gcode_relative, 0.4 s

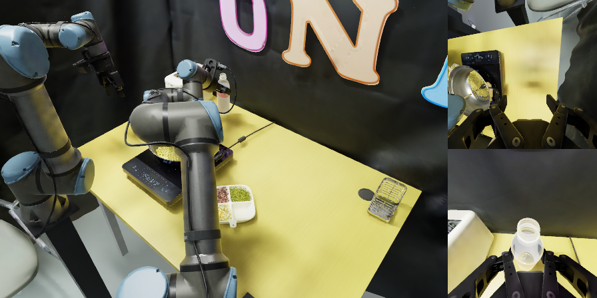R 840 211 153, 76 7 -65, 9 -100 0, 55. L 437 437 225, 1 -26 -96, 0 96 -26, 87. Camera -120 -666 912, 56 52 -65, 67 -75 -2

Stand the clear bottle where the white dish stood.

T1 G91 G1 X0.0 Y-0.1 Z0.1 A0.0 B0.0 C0.0 S15.6
T2 G91 G1 X0.0 Y0.0 Z0.0 A0.0 B0.0 C0.0 S87.2
